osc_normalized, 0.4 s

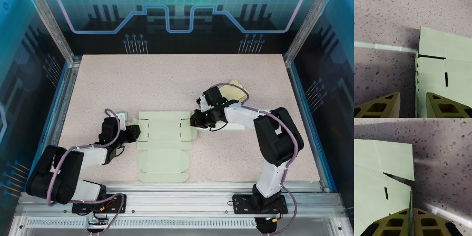R 331 -59 38, 16 56 -81, 13 -83 -55, 0. L 308 198 36, 71 -35 -61, -9 -90 42, 25. Camera -167 7 946, 50 0 -86, 0 -100 0

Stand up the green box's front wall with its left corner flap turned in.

[0.002, -0.002, 0.001, 0.000, 0.000, 0.000, 1.00, -0.191, 0.066, 0.135, 0.007, 0.078, -0.033, 0.40]
